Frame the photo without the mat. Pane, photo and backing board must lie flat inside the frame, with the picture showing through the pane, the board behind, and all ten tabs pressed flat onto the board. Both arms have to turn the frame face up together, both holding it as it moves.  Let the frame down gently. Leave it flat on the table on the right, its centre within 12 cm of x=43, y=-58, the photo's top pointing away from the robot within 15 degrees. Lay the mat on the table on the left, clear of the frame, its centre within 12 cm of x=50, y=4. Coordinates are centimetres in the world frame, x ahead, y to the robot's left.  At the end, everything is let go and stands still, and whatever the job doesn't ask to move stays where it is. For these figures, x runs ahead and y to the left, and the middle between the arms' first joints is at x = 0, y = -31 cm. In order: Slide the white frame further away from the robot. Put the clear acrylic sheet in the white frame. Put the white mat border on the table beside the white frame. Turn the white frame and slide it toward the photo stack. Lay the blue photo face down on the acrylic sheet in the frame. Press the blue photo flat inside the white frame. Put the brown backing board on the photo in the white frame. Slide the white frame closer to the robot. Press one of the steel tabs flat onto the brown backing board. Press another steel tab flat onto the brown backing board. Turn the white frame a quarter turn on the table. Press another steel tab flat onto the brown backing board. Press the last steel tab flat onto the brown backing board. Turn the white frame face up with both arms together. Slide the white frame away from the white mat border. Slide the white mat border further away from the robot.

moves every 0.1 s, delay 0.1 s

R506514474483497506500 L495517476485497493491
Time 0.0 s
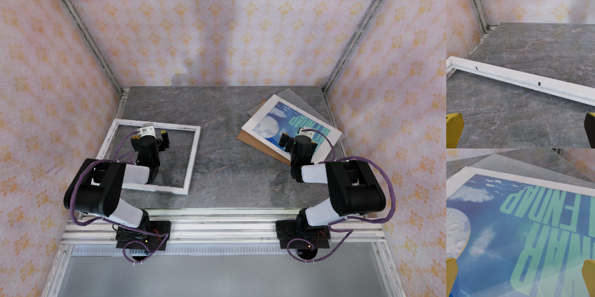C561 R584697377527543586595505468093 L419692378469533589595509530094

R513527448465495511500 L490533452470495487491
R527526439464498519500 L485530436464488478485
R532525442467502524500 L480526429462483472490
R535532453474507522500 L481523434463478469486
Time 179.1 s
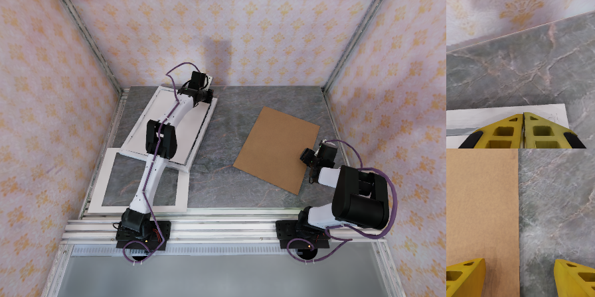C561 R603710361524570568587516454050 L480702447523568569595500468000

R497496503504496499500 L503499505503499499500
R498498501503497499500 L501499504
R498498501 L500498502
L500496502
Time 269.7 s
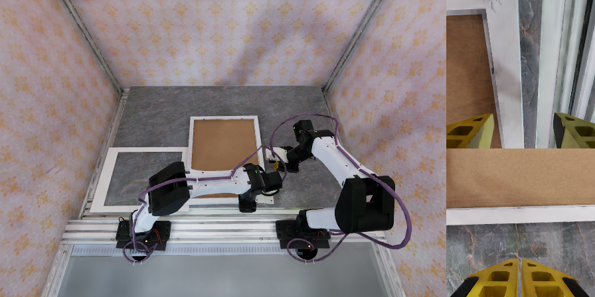C561 R555694338459591502502499600000 L523706309502600502500502400046

R501501495 L496495501
L497495501
L499495500
L501495500
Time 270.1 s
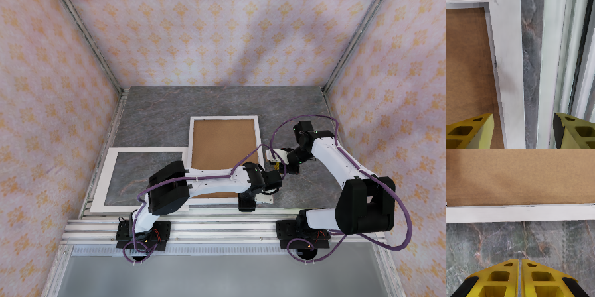C561 R555694337460592500502500600000 L522706309501600501500501400046

L501496500
L501496500
L501497500
hold
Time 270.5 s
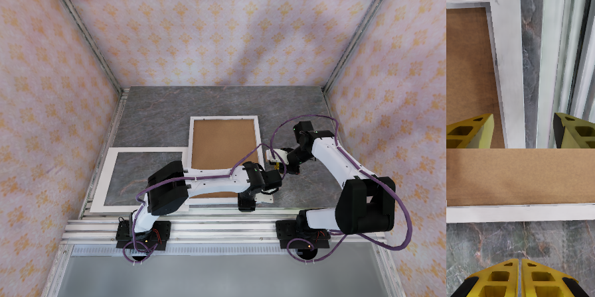C561 R555694337460592500502500600000 L522705309502600501500501400046

hold
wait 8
R486509511503502501500 L489501504498504496492
R473519521505504501500 L479500509496509492492
R463528516503500501500 L458498516494514489482
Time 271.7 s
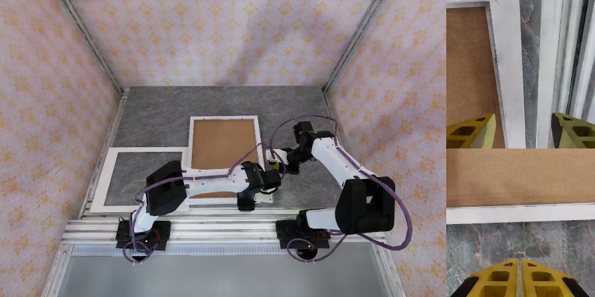C561 R554695337460592501503500600000 L519705309502600500498500400041

R461533509499498501500 L449494523493517484486
R474525507 L443494525495517482479
R487514509 L442496524496516480486
R495505511502502501500 L443497522499513479481
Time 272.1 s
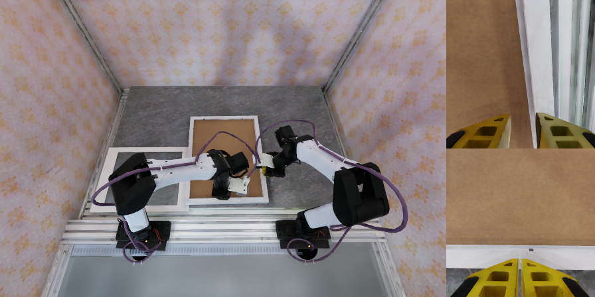C561 R544703337460591498499502600000 L498703317513599492490493401016

R497504509 L443498522501510478488
R498504507 L443499524505505479500
R498504506 L443499526508501480500
R498503505 L448505522507493486500
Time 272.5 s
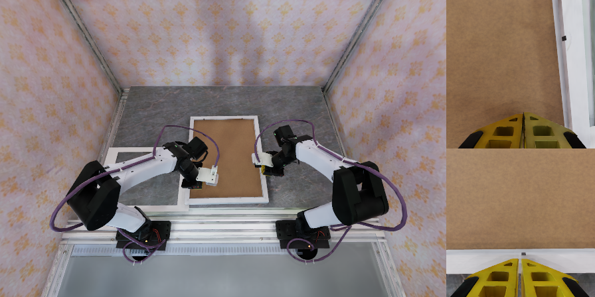C561 R543704338459591499500501600000 L475703325530595492490495401000

R499501503 L453511517504488491500
R499500503 L475510509502492494500
R499499502 L492507503501498496500
L503502501502502496500
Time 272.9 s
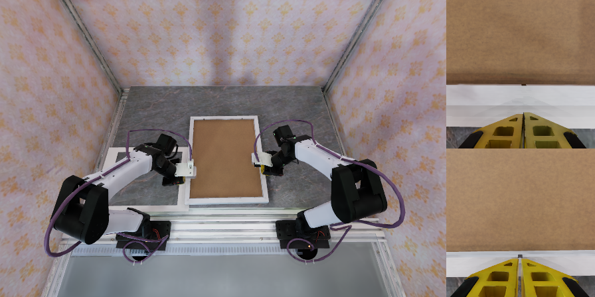C561 R543705339459591500501501600000 L459705330537593501505499400000

L506501500501503497500
L505502499500502497500
L504502499500502498500
L503503498
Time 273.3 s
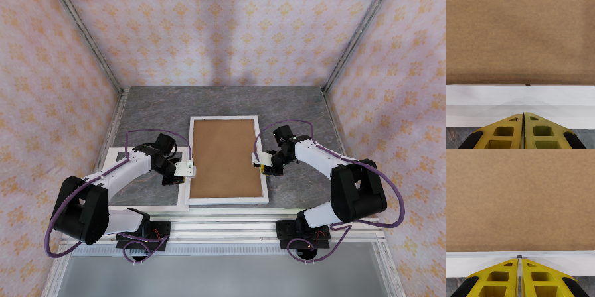C561 R543705339459591500501501600000 L459705331539592502504500400000

L502503498
L501502498
hold
hold
